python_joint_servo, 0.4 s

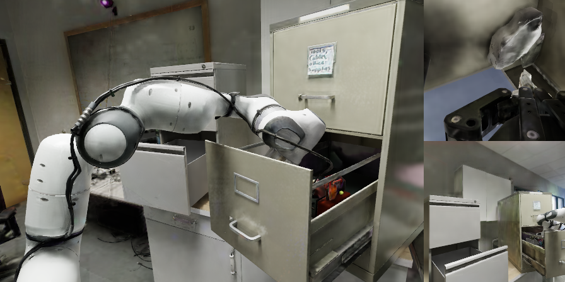R joints -29 16 -12 -90 21 74 -99, 444 -242 215, -19 57 -80, -80 38 46, 0. Camera -171 -562 602, 80 54 -24, 55 -83 -6
arm.servo_j([-0.504, 0.272, -0.204, -1.571, 0.370, 1.299, -1.734])
arm.gripper.move(0.000)

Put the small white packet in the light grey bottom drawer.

arm.servo_j([-0.479, 0.248, -0.198, -1.675, 0.358, 1.365, -1.750])
